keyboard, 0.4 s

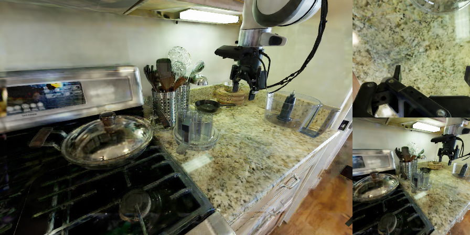R 251 176 522, 4 100 4, -28 -3 96, 88. Camera 365, 0 46 89, 100 0 0

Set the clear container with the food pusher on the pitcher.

> a90 f17 s37 e25 j2
